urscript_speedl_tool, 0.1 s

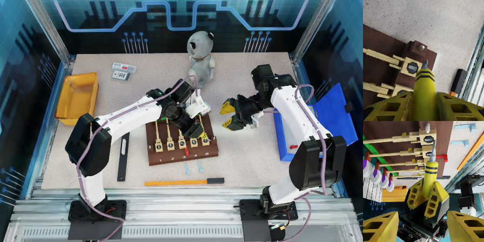R 147 750 443, -70 71 -2, 3 0 -100, 44. L 60 816 425, 60 80 -9, 43 -41 -80, 21. Camera 956, 0 87 50, 100 0 0

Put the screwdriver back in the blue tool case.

speedl(in_tool([0.000, 0.000, 0.000, 0.00, 0.00, 0.00]), a=5) # right
rq_move(136) # right
speedl(in_tool([0.013, 0.002, 0.002, -0.05, 0.25, -0.43]), a=5) # left
rq_move(255) # left
